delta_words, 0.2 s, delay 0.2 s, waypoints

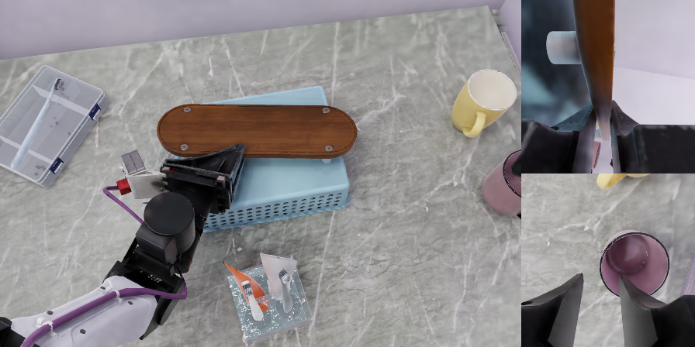R 388 589 265, -17 82 54, 95 0 31, 36. L -39 616 291, 23 21 95, 2 -98 21, 14. Camera 743, 0 92 39, 100 0 0

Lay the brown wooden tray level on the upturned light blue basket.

R down 25 near 1 tipaway 0 open 1 L down 6 near 1 tipnear 2 cw 1 tipleft 1 open 14
